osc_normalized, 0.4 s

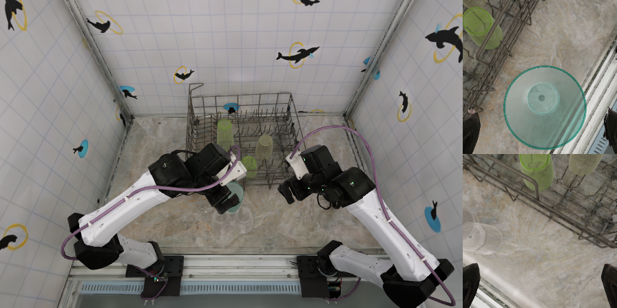R 206 -167 267, 47 31 -83, 56 -83 0, 95. L 160 39 309, 26 -44 -86, -86 -51 0, 95. Camera -171 15 971, 57 2 -82, 0 -100 -2

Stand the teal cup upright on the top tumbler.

[0.000, 0.000, 0.000, 0.000, 0.000, 0.000, -1.00, -0.088, 0.141, 0.063, -0.039, -0.027, -0.001, -1.00]
